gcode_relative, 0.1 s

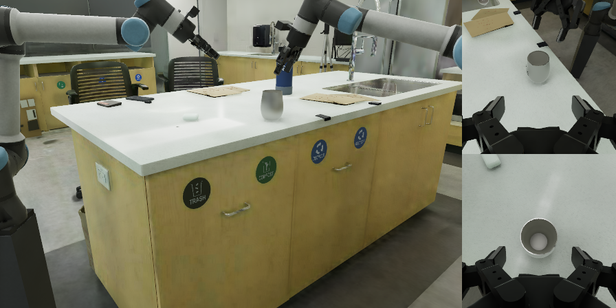R 317 -73 182, 23 37 -90, 85 -52 0, 85. L 289 171 242, 17 -75 -64, -97 -22 0, 85. Camera -981 119 325, 94 0 -33, -1 -100 -1

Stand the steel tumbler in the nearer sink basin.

T1 G91 G1 X1.9 Y3.7 Z-11.0 A0.0 B0.0 C0.0 S85.0
T2 G91 G1 X0.0 Y0.0 Z0.0 A0.0 B0.0 C0.0 S85.0
